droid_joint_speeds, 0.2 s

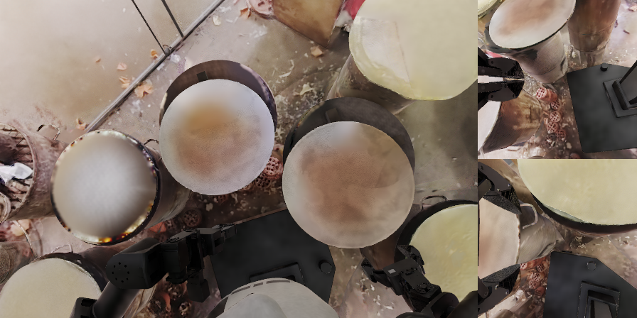R joints 125 -51 -44 -152 120 -16 30, 16 -358 49, 24 -3 -97, -11 99 -5, 92. L joints -8 44 -34 -133 -50 -48 -76, 218 40 97, 6 -43 -90, 25 88 -40, 0. Camera 281 -101 967, 14 7 -99, -29 -95 -11

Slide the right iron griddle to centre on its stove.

[0.07, -0.05, -0.03, 0.01, -0.02, 0.08, 0.03, 0.00, -0.47, -0.57, -0.66, 0.33, -0.22, -0.62, -0.01, 1.00]
